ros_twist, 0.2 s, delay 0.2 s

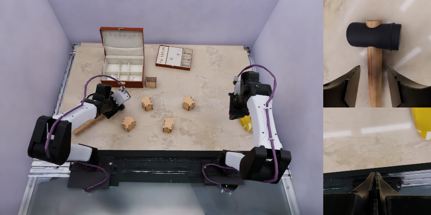R 198 -321 158, 24 -2 -97, -9 -100 -1, 2. L 281 259 31, 52 -13 -85, -70 -63 -33, 45. Camera -193 -7 960, 47 0 -88, 3 -100 2

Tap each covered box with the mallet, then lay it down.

right_twist: {linear: {x: 0.000, y: 0.000, z: 0.000}, angular: {x: 0.00, y: 0.00, z: 0.00}}
right_gripper: {position: 0.002}
left_twist: {linear: {x: -0.004, y: 0.001, z: -0.009}, angular: {x: 0.00, y: 0.00, z: 0.00}}
left_gripper: {position: 0.046}
